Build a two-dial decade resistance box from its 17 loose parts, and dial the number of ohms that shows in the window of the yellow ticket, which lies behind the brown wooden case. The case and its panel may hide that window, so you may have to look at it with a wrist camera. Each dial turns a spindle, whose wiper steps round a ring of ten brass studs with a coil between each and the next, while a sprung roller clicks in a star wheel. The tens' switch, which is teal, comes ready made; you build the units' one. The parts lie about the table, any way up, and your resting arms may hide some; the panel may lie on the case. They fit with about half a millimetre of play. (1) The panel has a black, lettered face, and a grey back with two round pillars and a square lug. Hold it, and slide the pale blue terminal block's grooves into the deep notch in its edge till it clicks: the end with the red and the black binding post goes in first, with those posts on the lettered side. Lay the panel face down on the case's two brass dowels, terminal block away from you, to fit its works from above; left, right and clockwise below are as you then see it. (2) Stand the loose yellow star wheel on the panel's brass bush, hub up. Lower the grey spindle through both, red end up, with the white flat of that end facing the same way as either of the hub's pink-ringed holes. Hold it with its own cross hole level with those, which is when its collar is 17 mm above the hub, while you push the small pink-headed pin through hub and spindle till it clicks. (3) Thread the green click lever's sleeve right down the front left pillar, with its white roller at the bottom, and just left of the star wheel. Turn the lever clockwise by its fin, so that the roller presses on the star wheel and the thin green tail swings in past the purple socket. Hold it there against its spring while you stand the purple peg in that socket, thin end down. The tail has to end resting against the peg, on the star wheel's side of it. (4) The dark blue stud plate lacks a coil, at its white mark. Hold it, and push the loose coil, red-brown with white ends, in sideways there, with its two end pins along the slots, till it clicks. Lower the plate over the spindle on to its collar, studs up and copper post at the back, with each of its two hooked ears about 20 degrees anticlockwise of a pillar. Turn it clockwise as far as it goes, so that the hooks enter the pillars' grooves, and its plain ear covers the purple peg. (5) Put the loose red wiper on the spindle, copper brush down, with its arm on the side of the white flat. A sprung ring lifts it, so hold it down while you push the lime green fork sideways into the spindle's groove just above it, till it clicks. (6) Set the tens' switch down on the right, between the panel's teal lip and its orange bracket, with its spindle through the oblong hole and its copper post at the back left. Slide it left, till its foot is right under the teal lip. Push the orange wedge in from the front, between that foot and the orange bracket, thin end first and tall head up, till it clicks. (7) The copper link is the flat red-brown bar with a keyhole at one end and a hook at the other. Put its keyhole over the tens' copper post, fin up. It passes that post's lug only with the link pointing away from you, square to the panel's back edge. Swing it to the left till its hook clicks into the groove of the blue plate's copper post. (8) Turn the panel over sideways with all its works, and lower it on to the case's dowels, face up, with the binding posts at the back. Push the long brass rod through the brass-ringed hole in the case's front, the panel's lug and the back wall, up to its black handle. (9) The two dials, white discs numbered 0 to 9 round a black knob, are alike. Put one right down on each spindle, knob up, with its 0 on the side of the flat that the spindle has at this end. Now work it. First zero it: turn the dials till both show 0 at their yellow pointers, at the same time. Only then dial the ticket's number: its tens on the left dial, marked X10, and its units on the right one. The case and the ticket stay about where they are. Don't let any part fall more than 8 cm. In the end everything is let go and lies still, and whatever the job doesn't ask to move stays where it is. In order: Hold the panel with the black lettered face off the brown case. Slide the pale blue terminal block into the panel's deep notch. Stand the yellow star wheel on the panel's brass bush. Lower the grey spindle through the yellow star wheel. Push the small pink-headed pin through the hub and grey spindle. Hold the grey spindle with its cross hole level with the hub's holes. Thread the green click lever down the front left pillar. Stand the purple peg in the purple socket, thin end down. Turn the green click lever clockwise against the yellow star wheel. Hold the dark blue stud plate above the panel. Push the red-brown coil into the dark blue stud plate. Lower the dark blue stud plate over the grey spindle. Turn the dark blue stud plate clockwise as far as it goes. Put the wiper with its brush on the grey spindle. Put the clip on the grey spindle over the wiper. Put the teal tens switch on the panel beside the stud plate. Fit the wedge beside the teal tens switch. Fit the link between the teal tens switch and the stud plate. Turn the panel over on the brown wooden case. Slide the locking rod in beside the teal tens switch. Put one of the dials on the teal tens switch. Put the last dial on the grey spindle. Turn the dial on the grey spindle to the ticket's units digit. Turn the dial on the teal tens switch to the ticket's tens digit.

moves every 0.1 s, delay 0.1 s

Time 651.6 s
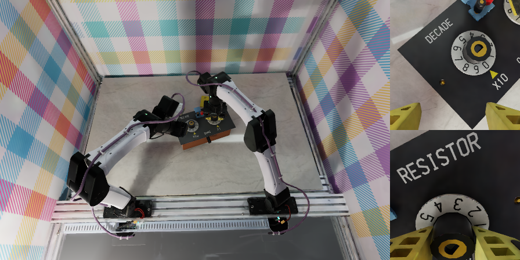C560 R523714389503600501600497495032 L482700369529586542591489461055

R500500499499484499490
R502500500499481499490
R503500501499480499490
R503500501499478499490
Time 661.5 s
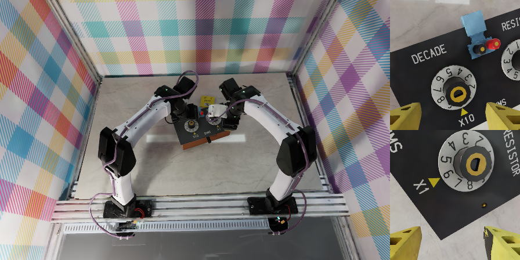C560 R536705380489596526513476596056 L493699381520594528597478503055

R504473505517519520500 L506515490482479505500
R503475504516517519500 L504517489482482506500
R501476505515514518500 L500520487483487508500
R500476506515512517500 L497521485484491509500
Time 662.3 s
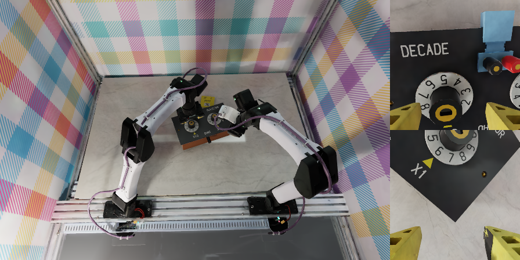C560 R543704375482590539542471586056 L497707383509599512594488530055

R496476509512504510500 L497513486491499506500
R495476509512504510500 L497512487491499505495
R496476509512504510500 L498512488492499505495
R496477508512504510500 L498513488492499505500
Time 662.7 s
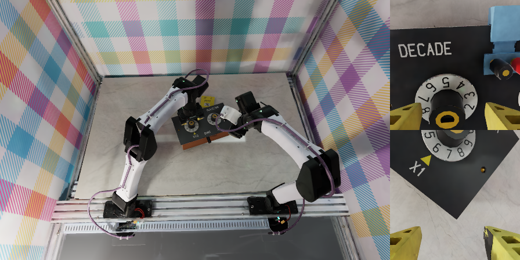C560 R544705375481589541547472584056 L496709383506599508595491531053

R496477509511503509500 L497511488492499505500
R495476511511502508500 L497509488493499505500
R494476512511501508500 L497506488494499504500
R494476511511501508500 L497504488494499504500
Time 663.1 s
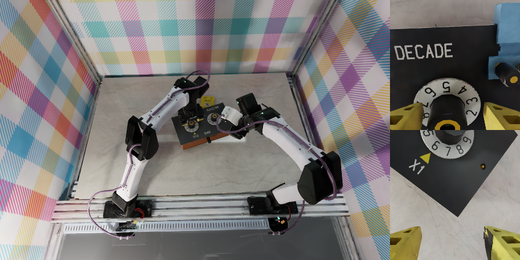C560 R544705374481589542549472582056 L496711383505600506595493531051

R494476511511500507500 L498504488494499503500
R494479510509500506500 L498504488494499503500
R495485508507500504500 L498505490495499503500
R497493506504500503500 L499504492496499503500
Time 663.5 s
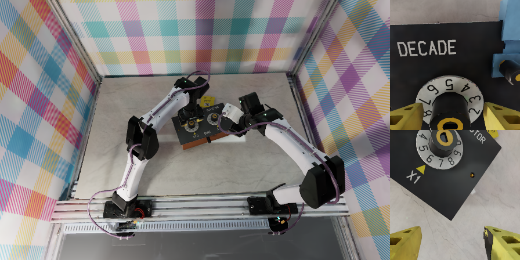C560 R543700376476584548551468580056 L496712381503600503595496532051

R498496504 L499502495
R499497501 L500500498
R500500500
hold
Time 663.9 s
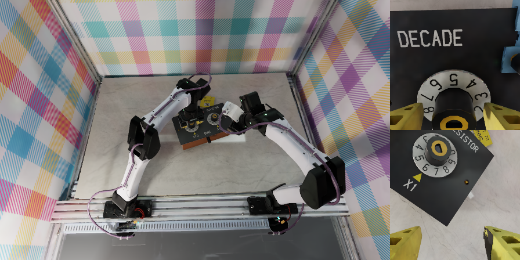C560 R543699377475583550552467579056 L496713380501600501595499532051

hold
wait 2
L501501500500500500491
L501501499500500500491
L501501499500500500460
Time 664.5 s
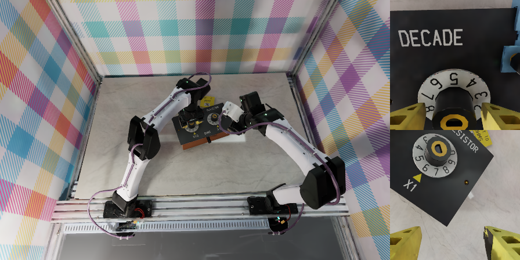C560 R543699377475583551552467579056 L496712380501600501595499533043

L501501499500500500460
L501501499500501500469
L500501499500501500469
L500501499500500500469
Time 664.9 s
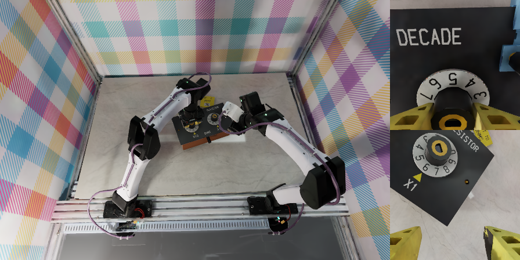C560 R543699377475583550552467579056 L496712379502600501595498533032

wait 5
L499501500500504500490
L499500502500507500490
L499500502500513500490
L499500502500519500490
L499500502500524500490
L498500502500527500490
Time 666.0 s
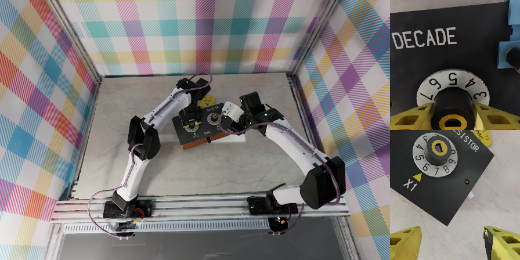C560 R543699377475583550552467579056 L496712379502600500597498524032

L498500502500528500490
L498500503500529500490
L498500503500529500490
L498500503500530500490
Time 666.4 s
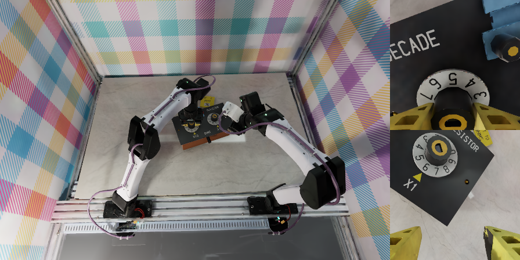C560 R543699377475583550552467579056 L496712379502600500600498500032

L498500503500530500490
L498501503500529501490
L498501503500529500490
L498501503500529500490
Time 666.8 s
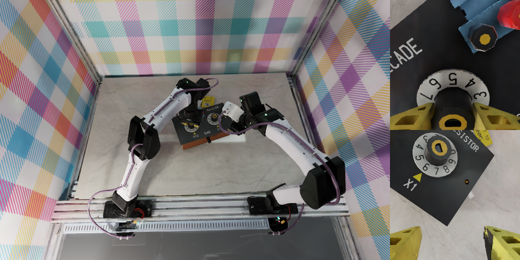C560 R543699377475583550552467579056 L496712379502600500597498475032

L498501503500529501490
L499501503500529501490
L498501503500530501490
L499501503500530501490
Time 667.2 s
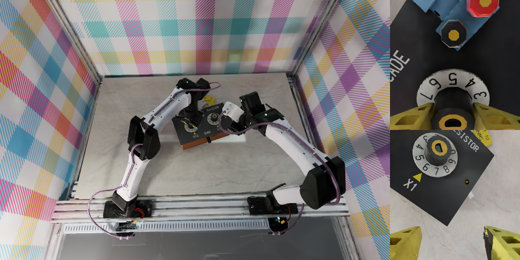C560 R543699377475583550552467579056 L496712379501600500588499452032

L499501503500530501490
L499501503500530501490
L499501503500530501490
L499501503500530501490
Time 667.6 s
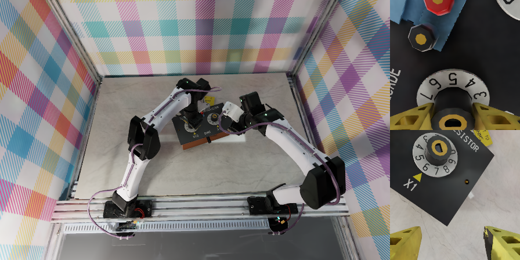C560 R543699377475583550552467579056 L496712379501600500572499431032

L499501503500529501490
L499501503500529501490
L498501503500530501490
L499501503500530501490
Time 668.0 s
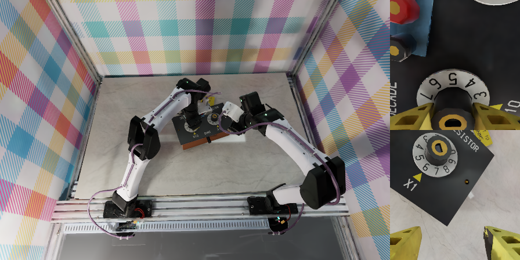C560 R543699377475583550552467579056 L496712379501600500553499415032

L499501502500530501490
L500501502500530501490
L500502502500530501490
L500502502500531501490
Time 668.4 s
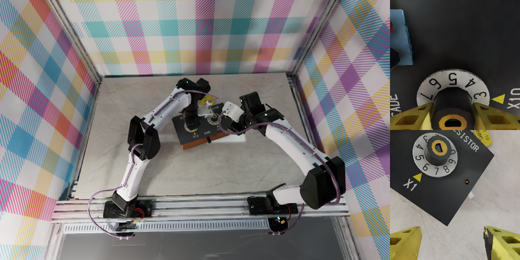C560 R543699377475583550552467579056 L496712379500600499530499405032

L499502502500527501490
L499502502500523501490
L500502502500516501490
L500502502500510501490
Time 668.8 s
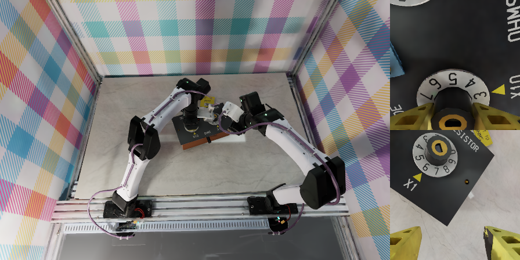C560 R543699377475583550552467579056 L496712379500600500508499400032

L499502502500507501490
L499502502500505501490
L499502502499504501490
L499502502499503501490
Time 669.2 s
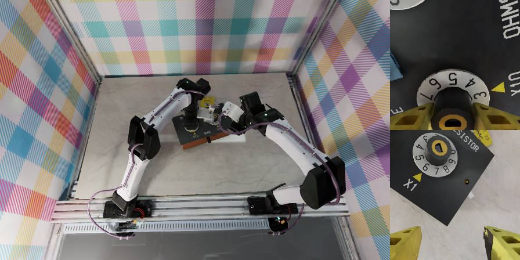C560 R543699377475583550552467579056 L496712379500600500503500400032

L499501502
L499501502
L500501502
L500501502
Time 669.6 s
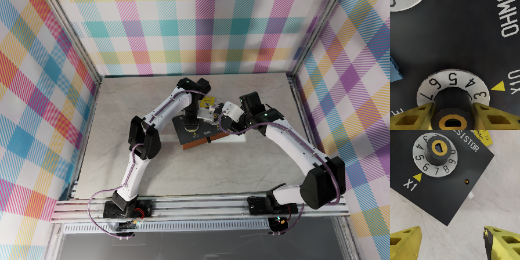C560 R543699377475583550552467579056 L496712379499600499501499400032

L500501502
L500501502
L500501502
L500501501
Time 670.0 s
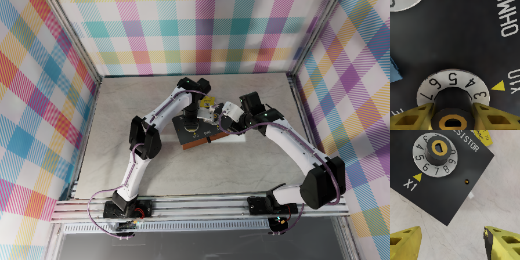C560 R543699377475583550552467579056 L496712379499600498501498400032

L500500500501500500490
L501500500501500500525
L500500500501500500525
L500500500501500500522
hold
L500497500
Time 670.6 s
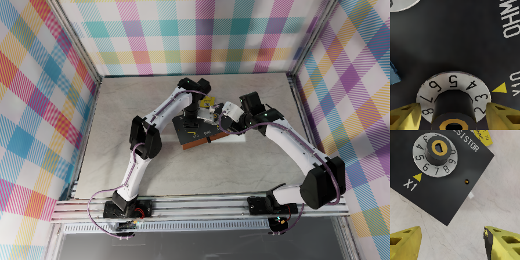C560 R543699377475583550552467579056 L496713379499600498500498400055

L500497500
L500492500502500499500
L500488499503500498500
L500481500505500496500
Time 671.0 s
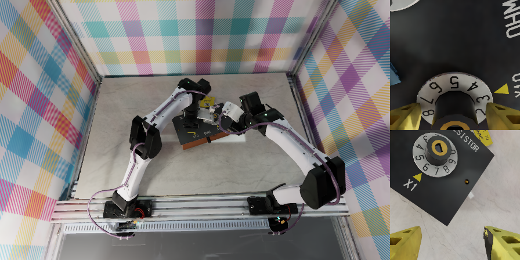C560 R543699377475583550552467579056 L496714379498600498500498400055

L501474500507500495500
L501468501509500493500
L501462502512500491500
L497456500515496487500
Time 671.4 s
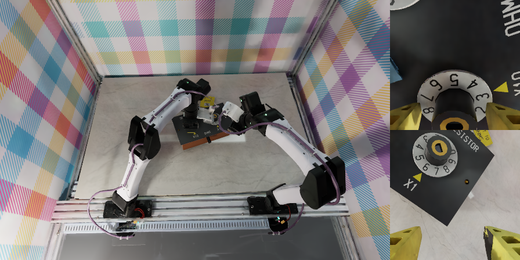C560 R543699377475583550552467579056 L496712379500600501500501400055

L493452499518493485500
L487452497519486483500
L484453497519481482500
L481459496518477481500
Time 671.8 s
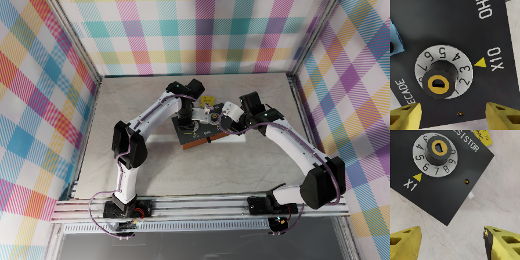C560 R543699377475583550552467579056 L492704374508599511505511401055

L478463497517475480500
L478469496516475481500
L481471497516476481500
L485474498515479482500
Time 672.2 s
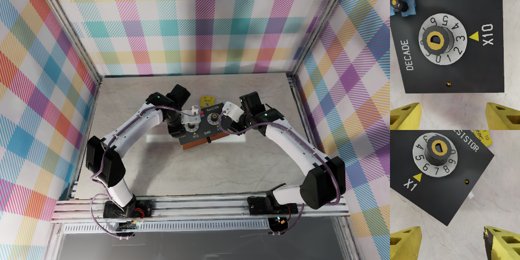C560 R543699377475583550552467579056 L482699367517595526528521406055

L487477500514481483500
L492479505511485485500
L494480506510487486500
L495481506510488487500
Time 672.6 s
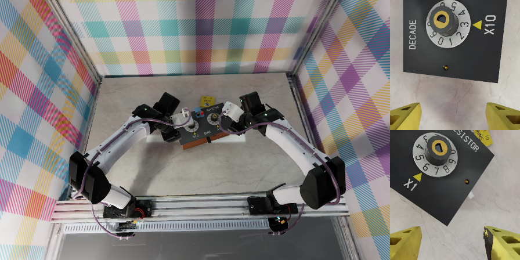C560 R543699377475583550552468579056 L478698365521591535541524412055

L495482503509490489500
L495481503509490489500
L496480504509491489500
L495482504509491489500
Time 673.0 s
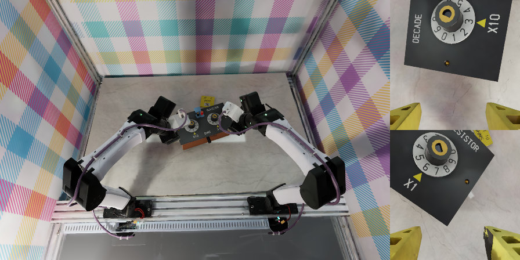C560 R543699377475583550552468579056 L476698363523590538547524415055

L495483504509491490500
L496482504509491489500
L498482506508492491500
L499481508508494492500
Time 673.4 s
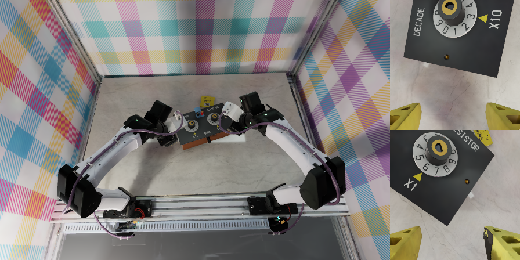C560 R543699377475583550552468579056 L475699361525588541551524418055

L501481509507495493500
L501482508507495493500
L500482508507495493500
L500482508507495493500
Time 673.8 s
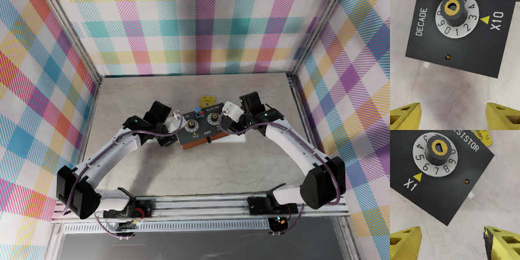C560 R543699377475583550552468579056 L475698361525587542553524419055

L500484507506496494500
L501489505504498496500
L501496503
hold
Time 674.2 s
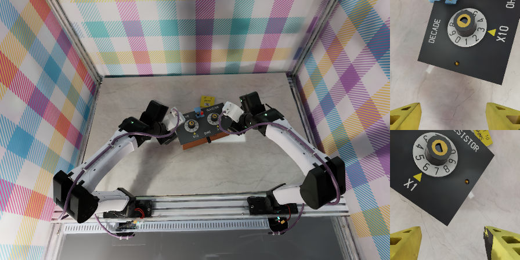C560 R543699377475583550552468579056 L474694363528583548557526422055

hold
hold
hold
hold
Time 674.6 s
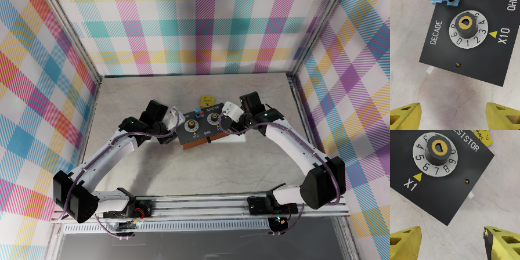C560 R543699377475583550552468579056 L475694363528583549558526422055

hold
hold
hold
hold
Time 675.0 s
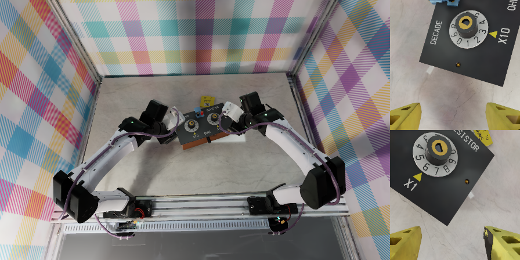C560 R543699377475583550552468579056 L474694363528583549558526422055

hold
hold
hold
hold
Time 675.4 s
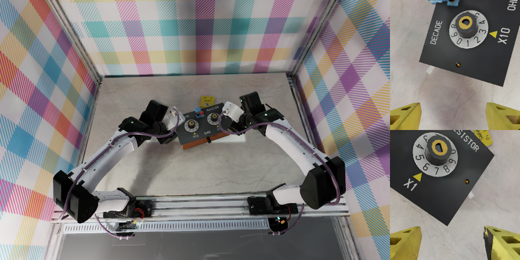C560 R543699377475583550552468579056 L474694364528583549558526422055

hold
